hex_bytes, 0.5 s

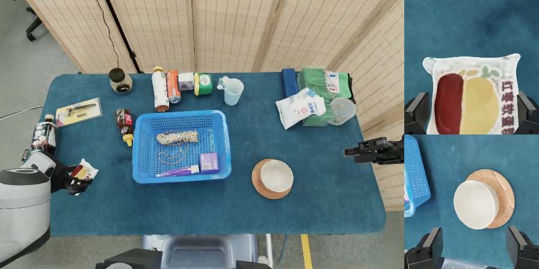R 413 563 166, -57 82 9, 81 57 -14, 55. L -432 729 151, 22 91 34, 83 1 -55, 72. Camera 834, -1 92 38, 100 1 0

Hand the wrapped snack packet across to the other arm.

80080080080080080059D8118067DD7FF7FF800266
